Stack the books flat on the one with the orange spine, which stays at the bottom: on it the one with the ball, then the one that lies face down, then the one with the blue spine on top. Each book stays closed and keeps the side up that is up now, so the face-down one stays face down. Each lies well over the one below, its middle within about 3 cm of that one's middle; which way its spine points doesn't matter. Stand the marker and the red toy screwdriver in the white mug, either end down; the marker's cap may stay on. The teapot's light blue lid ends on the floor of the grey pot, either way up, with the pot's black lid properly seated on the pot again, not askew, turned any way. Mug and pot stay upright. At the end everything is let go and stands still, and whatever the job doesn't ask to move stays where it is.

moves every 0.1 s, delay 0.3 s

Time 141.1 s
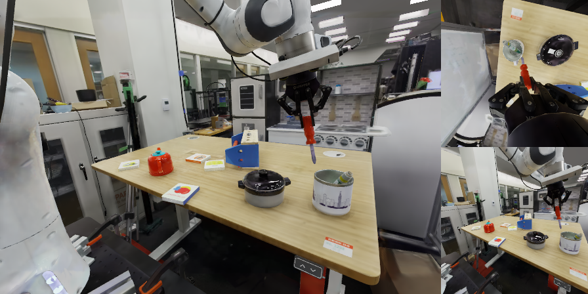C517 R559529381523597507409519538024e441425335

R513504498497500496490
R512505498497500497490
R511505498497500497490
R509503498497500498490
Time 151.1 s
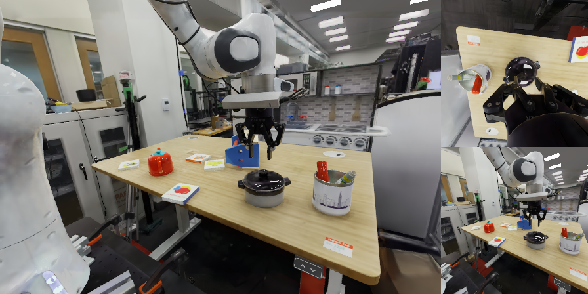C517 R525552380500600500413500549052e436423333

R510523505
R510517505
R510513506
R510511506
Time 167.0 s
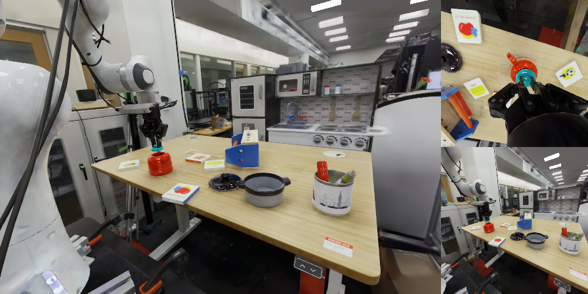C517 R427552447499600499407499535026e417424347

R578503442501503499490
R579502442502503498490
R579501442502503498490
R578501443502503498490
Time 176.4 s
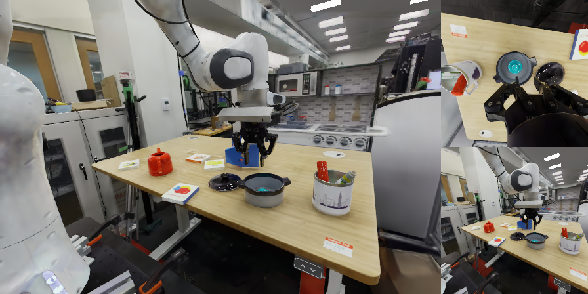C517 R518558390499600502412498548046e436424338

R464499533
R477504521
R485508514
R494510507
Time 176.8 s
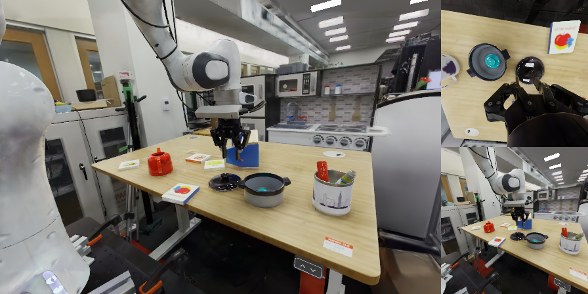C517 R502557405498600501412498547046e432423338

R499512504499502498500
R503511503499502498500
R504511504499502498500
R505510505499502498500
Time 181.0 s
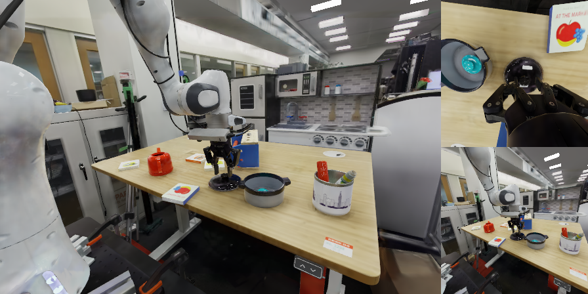C517 R497575408500600498413501549052e435429351

R501504501
hold
hold
hold
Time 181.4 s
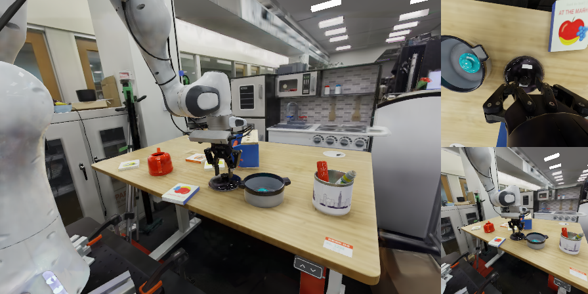C517 R498576409500600500413500548052e436430352

R500498500
hold
hold
hold
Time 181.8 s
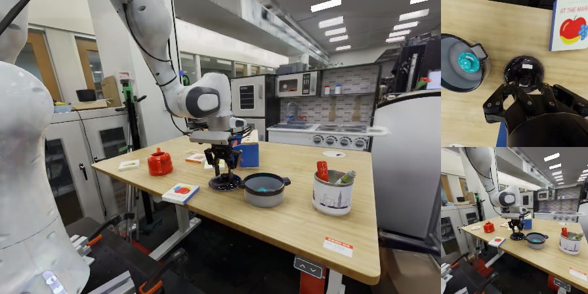C517 R498577409500600500412500548052e436430353

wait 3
R499499499500500500460
R499499499500500500460
R499498499500500500460
R499498499500500500466
R499493499500500500470
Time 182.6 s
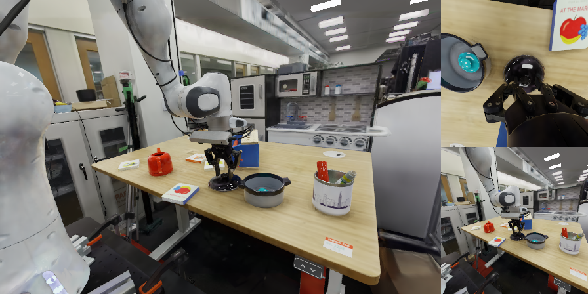C517 R498577409500600500413500548034e436430353

R499487499500500500470
R499470499500500500470
R499453499
R501440496
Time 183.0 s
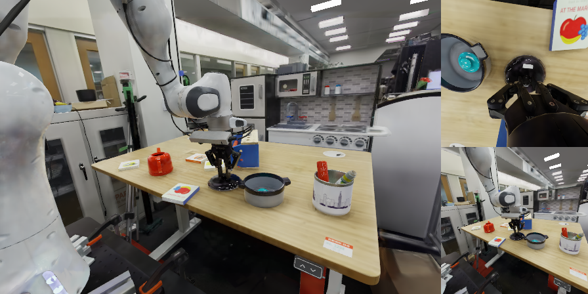C517 R498577409500600500413500548030e436430352

R502435493
R510446483
R518459473
R534476457
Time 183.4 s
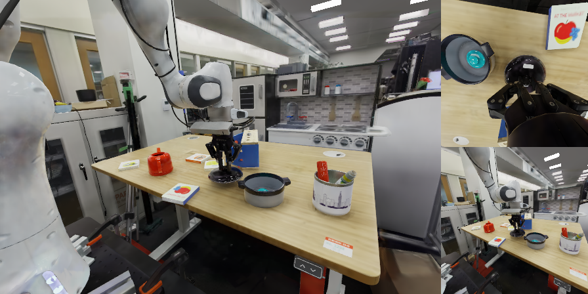C517 R499567410499600500412499548030e434427347

R547487445
R553493439
R555494440
R546496451
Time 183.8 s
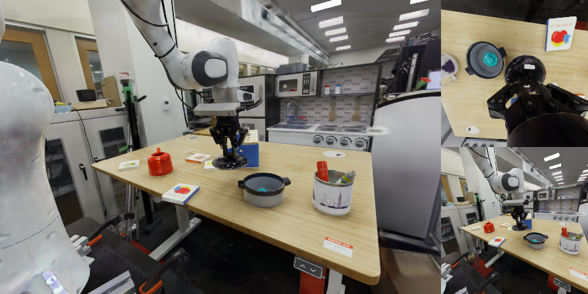C517 R508555401499600502413498549030e433423337

R538500463
R526509479
R517517490
R511520498
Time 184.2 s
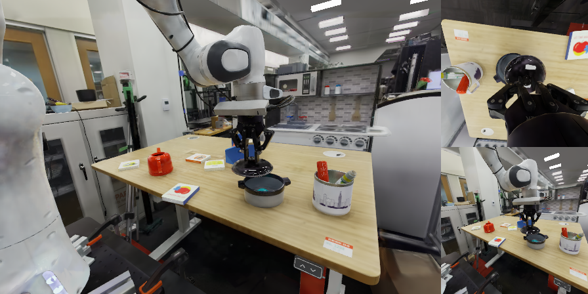C517 R523554384500600501413499549030e436423334

R509520502
R509516503
R508512504
R508508504
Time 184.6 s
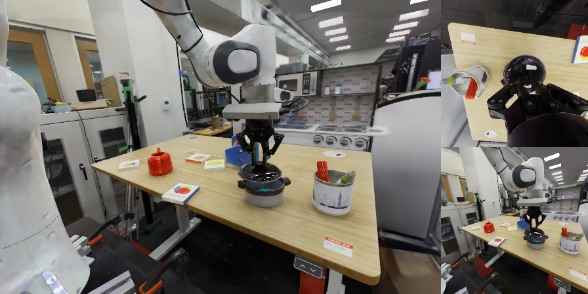C517 R525557380499600501413498549030e438424335

R508505504
R507503504
R507503504
R507503503
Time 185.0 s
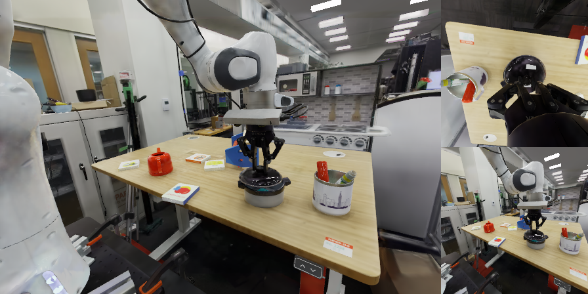C517 R525559380499600500413499549030e439425338

R507503503
R506503503
R504503502
R503503501
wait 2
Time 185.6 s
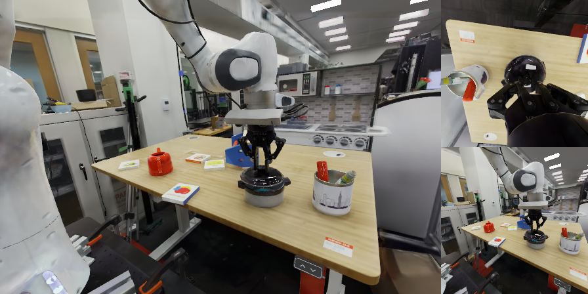C517 R527560381500600500412500548030e440425339

hold
R499498500
R499498500
R498498500
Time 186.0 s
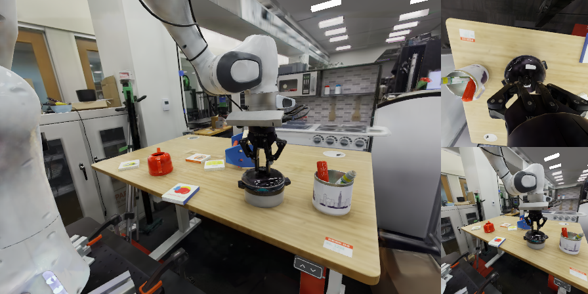C517 R527561381500600500413500548030e440426340

R498498500
R498498500
R498498500
R498498500
R499499500
R499500500
R500502500
R501504500
R501505500
R501507500
R501508499
R501509499
R502510499
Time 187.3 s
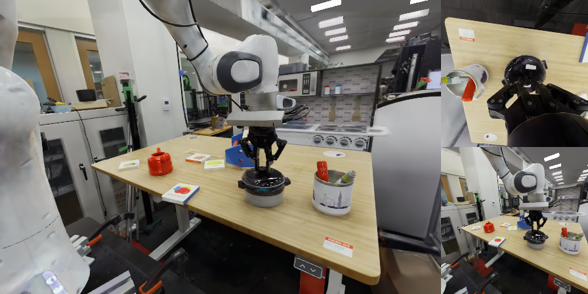C517 R527561381500600500413500548030e441426340

R502510498
R502510498
R502509498
R501508499
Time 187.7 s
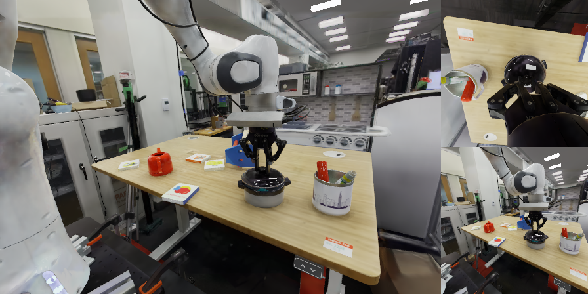C517 R527561382500600501413499548030e441426340

R501507499
R501507499
R501507499
R501505499
R501503499
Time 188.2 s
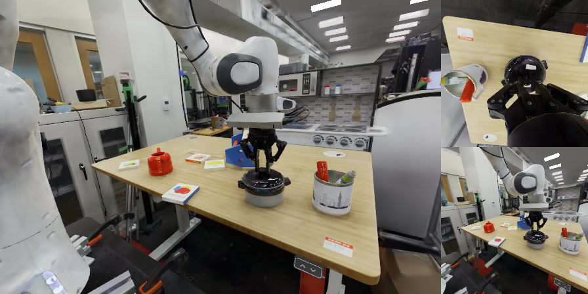C517 R527562382500600501412499548030e441426340

hold
hold
hold
R500500500500500500526
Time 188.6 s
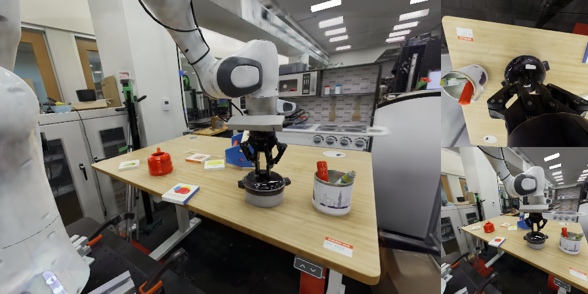C517 R528563381500600500413500548030e442427341

R500500500500500500526
R500499500500500500526
R500499500500500500518
R500493500
R500487500
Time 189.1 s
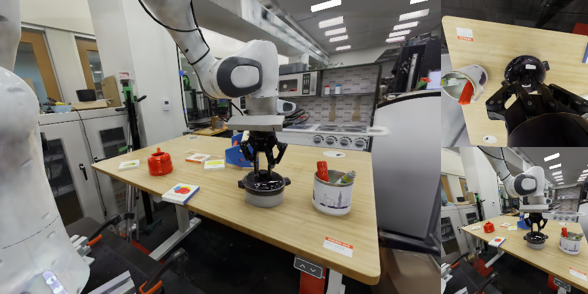C517 R528563381500600500412500548045e442427341

R498475502
R494462503
R480461510500498501500
R467462516501497501500
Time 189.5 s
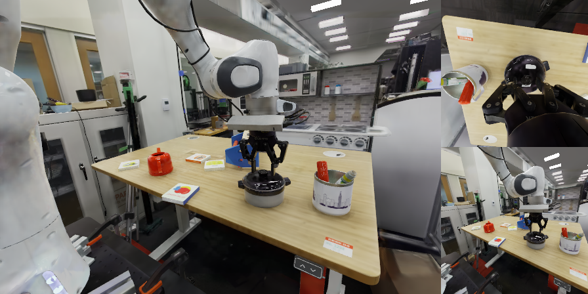C517 R528563382500600500412500548056e441427341

R447471527502494501500
R431481535502492500500
R417488541503490500500
R411490545503489499500
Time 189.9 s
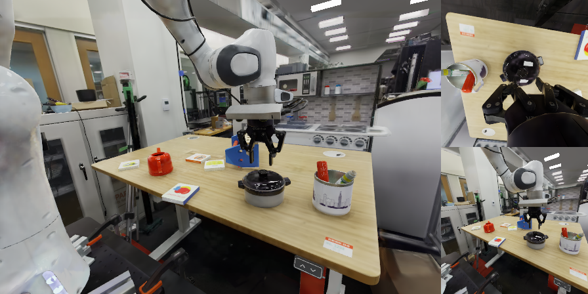C517 R525555387500600502411499545056e438424337

R410490546504489499500
R412489545504488498500
R414489545505488498500
R416489544505488498500
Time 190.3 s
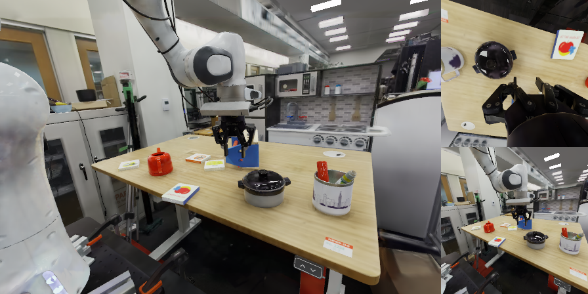C517 R501554403498600505406497534056e431421334

R416490544505489498500
R417490544505489499500
R417491545505489499500
R417491546505490499500
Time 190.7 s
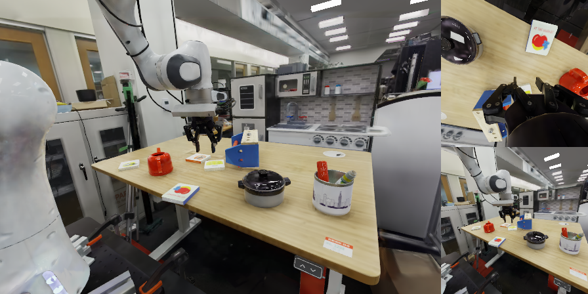C517 R476554419498600509402496521056e426420333

R418492547505490500500
R418494549504490500500
R420496552504490500500
R422499556504490500500
